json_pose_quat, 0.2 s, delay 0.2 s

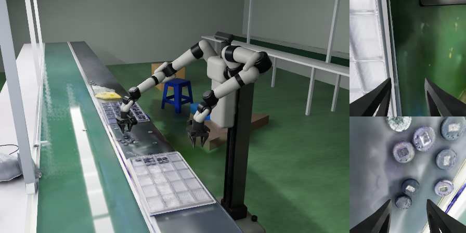R 553 -172 50, 0 0 -100, 96 29 0, 42. L 301 332 131, 0 0 -100, -100 5 0, 41. Camera 939 1685 828, -33 -88 -34, -93 36 0
{"right": {"position": [0.553, -0.172, 0.050], "rotation": [0.000, -0.595, -0.803, 0.002], "gripper": 0.042}, "left": {"position": [0.301, 0.332, 0.131], "rotation": [0.001, 0.690, -0.723, 0.000], "gripper": 0.041}}

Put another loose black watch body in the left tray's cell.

{"right": {"position": [0.553, -0.172, 0.033], "rotation": [0.005, -0.590, -0.807, 0.001], "gripper": 0.043}, "left": {"gripper": 0.042}}
